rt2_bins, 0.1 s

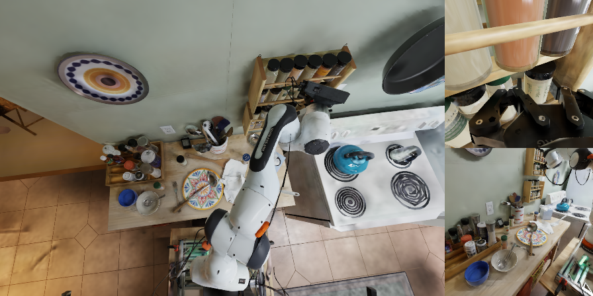R 739 -437 559, 88 -34 -34, -37 -93 -3, 53. Camera 286 -25 1206, 30 -1 -96, -4 -100 0

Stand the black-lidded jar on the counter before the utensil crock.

0 128 128 128 128 128 128 218
